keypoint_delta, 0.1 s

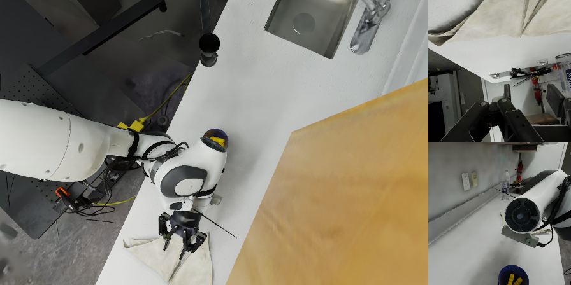R -113 830 -242, -32 44 -84, 89 -16 -43, 47. Camera 966, 0 100 7, 100 0 0

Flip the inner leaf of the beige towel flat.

R557527481515537522511554532
